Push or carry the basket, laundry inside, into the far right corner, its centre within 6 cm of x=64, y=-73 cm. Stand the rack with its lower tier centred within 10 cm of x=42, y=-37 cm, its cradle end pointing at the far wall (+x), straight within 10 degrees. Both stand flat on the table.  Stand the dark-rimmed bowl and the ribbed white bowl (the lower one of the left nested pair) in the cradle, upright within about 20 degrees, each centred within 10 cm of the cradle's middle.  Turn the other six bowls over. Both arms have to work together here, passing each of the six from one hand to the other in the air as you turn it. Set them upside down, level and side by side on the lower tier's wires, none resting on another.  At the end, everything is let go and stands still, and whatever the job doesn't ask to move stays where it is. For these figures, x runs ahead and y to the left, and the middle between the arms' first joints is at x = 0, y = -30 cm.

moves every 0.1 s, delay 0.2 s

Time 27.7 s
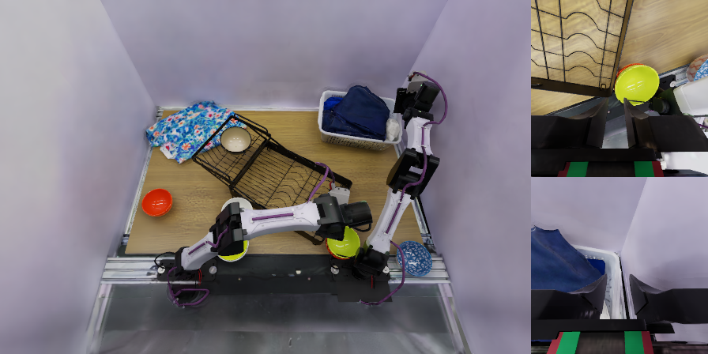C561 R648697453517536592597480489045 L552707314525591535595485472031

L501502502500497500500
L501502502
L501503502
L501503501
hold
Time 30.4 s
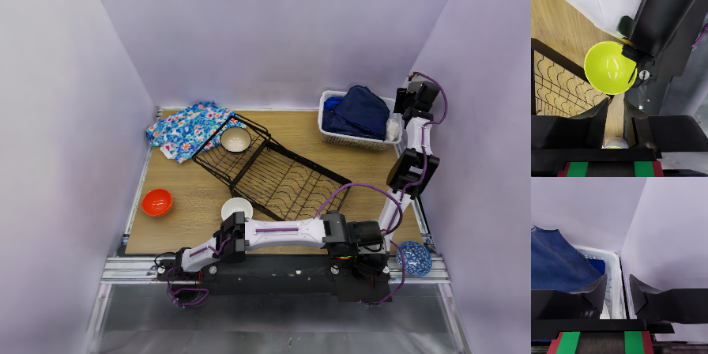C561 R648697453517536592597480489045 L557707303540590516496519402031

L506506478502534504500
L504505482500523503500
L502503484498514501500
L503501486497510500500
L503501486497508500500
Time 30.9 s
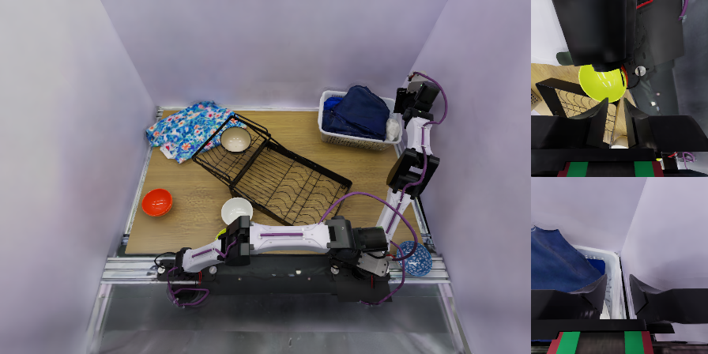C561 R648697453517536592597480489045 L560708299539592507460524412031

L503501485496507499500
L503501487496505499500
L502501490497503499500
L502500495
hold
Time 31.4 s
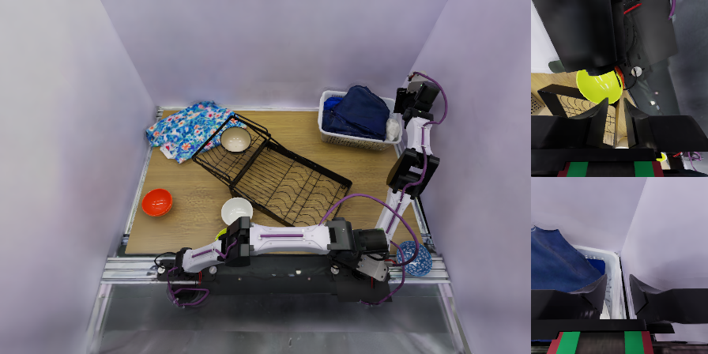C561 R648697453517536592597480489045 L560708297539592503454522414031

hold
hold
hold
hold
hold
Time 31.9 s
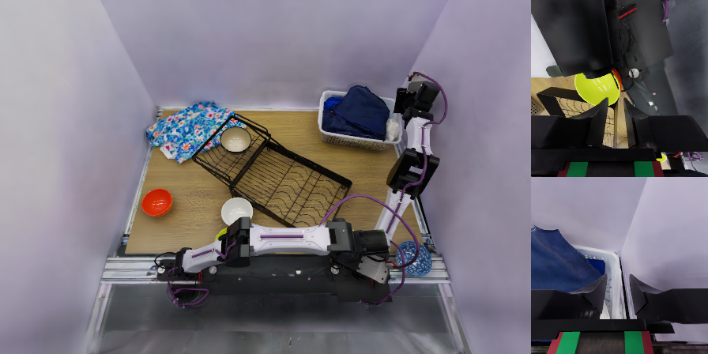C561 R648697453517536592597480489045 L560708296540592501453521415031

hold
L499501501
L498501501
hold
hold
L500497501
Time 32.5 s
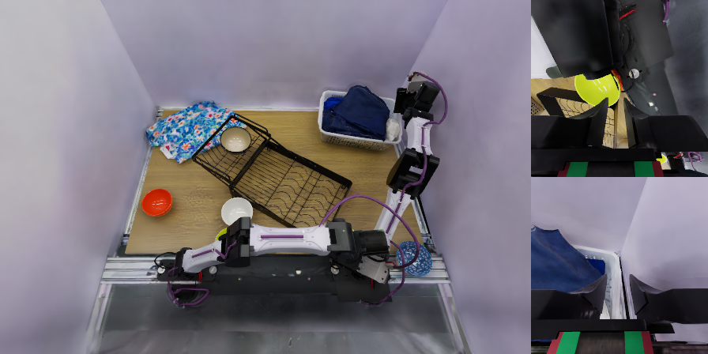C561 R648697453517536592597480489045 L561709296540592501453521415031

L501496501
L500496501
R497498499500499501500 L501505500501500500500
R494497498500498502500 L502513500502500500500
R489494493501495505500 L503520500503500501500
R485492489502493508500 L503522500503500501500
R481492480503490511500 L505516500
R483493475504488514500 L505516500
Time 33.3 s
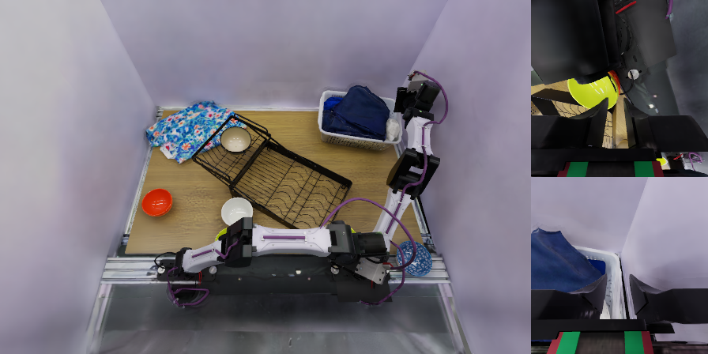C561 R647695452516536592598481490045 L560713296538593502453521414031

R487496468505488515500 L503513501
R489496465506487516500 L503510501502500501500
R489499461506487516500 L502508500
R487498460506487516500 L501507500
R487499462505488515500 L501507500
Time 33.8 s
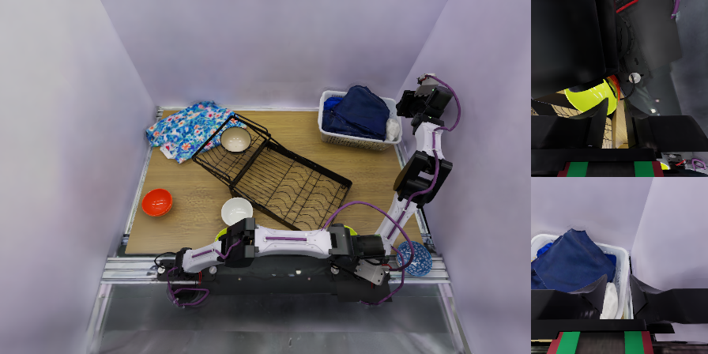C561 R643689441502532595600495500045 L561716296539592503453522415031

R487501464504488513500 L501507499
R488504472503490511500 L501507499
R489509478501492509500 L501507499
R490513487500494507500 L501507499501501501469
R492516493499495506500 L501506499501501501469
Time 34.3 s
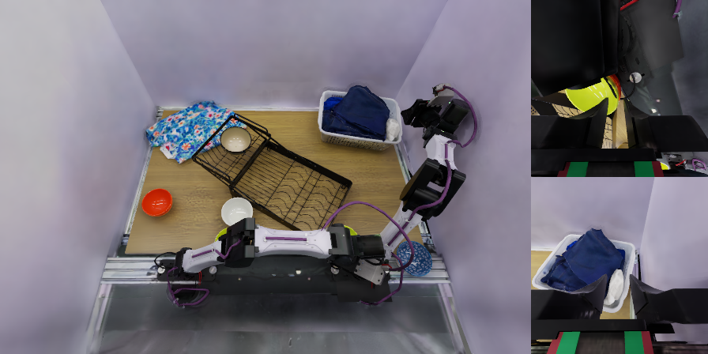C561 R641684428489523597599507509045 L561716296539592504453523415031

R494518496498496505500 L501504499500501500480
R496519496497497505500 L501502500
R497520496497498504500 L501502500
R497521496496498504500 L500502500
R498519497496499504500 L500498500
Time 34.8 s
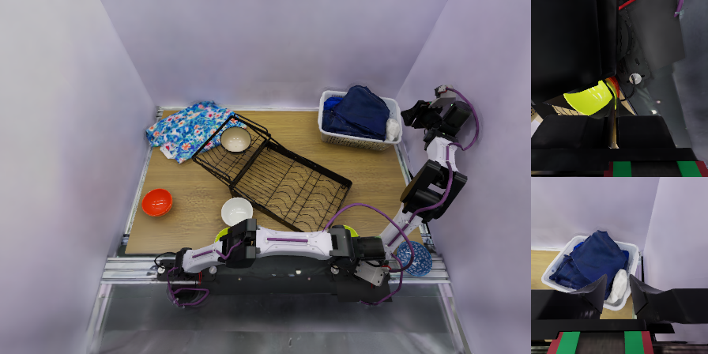C561 R640683426485521597599509513045 L561718296538592504453524415004

R499513498497499503500 L499494501
R499511499498499502500 L498489502
R500510500 L497483503
R500509500 L494475505
R501507501 L491468507
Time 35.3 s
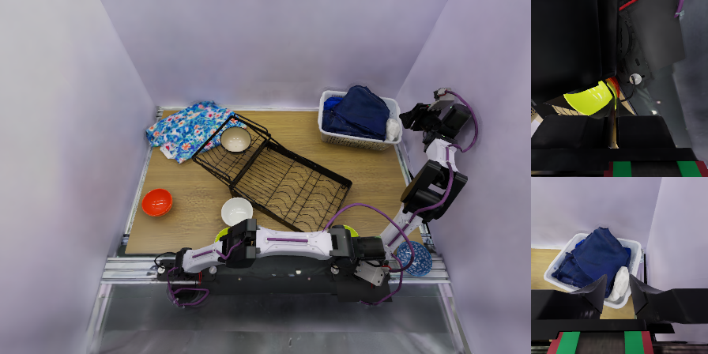C561 R639686425483522596598512514045 L561718296538592505453524415004

R501506501 L489461510
R501506501 L487454511
R486505493495498506500 L481445518499499496497
R472505484492495512500 L473438524497498493497
R456504473488492519508 L466431531494495486497
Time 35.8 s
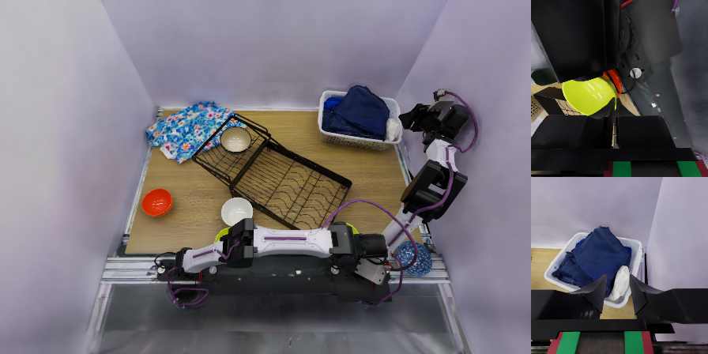C561 R639686425483522596598512515045 L560712297537593505452523416004

R444495465487490522508 L462422535491493479497
R434481459488488524512 L464419541488489469497
R425471457489487525507 L468421545486486463496
R419473455487485528510 L476429543484485457496
R417480453485484530506 L485434538482486453496
